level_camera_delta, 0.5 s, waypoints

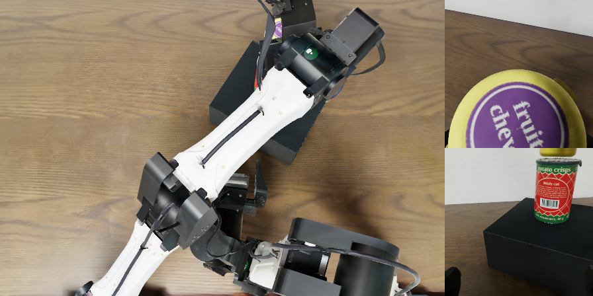R 20 787 248, 11 6 99, 99 -2 -11, 89. L 102 672 428, -22 66 72, 96 3 26, 59. Camera 913, 0 94 33, 100 0 0

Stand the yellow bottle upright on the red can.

R500500500500500500501 L496511496500500499494
